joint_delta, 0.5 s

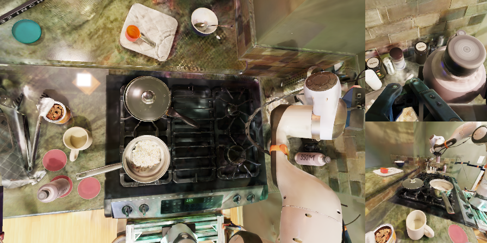R joints -27 20 -2 -83 -51 106 -88, 522 -500 315, -26 -75 -61, -95 31 3, 65. Camera 444 216 929, 13 -23 -96, -1 -97 23

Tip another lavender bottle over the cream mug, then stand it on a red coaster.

R686504490534563431517460
